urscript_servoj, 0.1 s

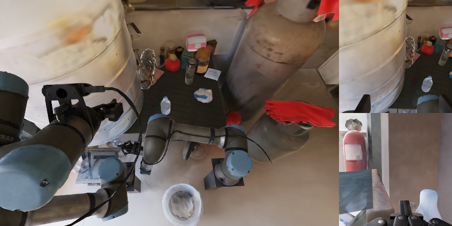R joints -10 -177 -82 -103 -85 180, 290 417 216, 27 96 0, 96 -27 0, 0. L joints -170 -52 -76 -135 140 -79, 85 225 1171, 78 3 -62, 3 -100 -1, 88. Camera -193 40 1600, 48 -2 -87, -4 -100 0
servoj([-0.1789, -3.0878, -1.4232, -1.8012, -1.4847, 3.1423]) # right
rq_move(255) # right
servoj([-2.9685, -0.9053, -1.3200, -2.3553, 2.4365, -1.3792]) # left
rq_move(0) # left

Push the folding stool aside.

servoj([-0.1642, -3.0851, -1.4429, -1.7843, -1.5051, 3.1417]) # right
rq_move(254) # right
